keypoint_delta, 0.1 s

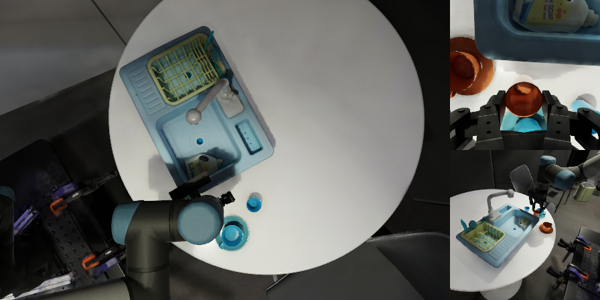R -44 883 -80, 0 100 0, 86 0 51, 38. Camera 995, -1 100 7, 100 1 0

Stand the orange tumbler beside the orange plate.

R493537500531500519468501481
